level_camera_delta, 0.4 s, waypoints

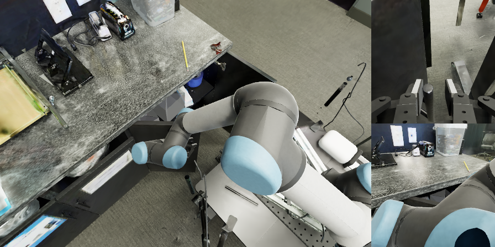R 26 979 394, 65 65 40, 53 0 -85, 25. Camera 1231, 0 89 45, 100 0 0

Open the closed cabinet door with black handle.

R493500465499515501501
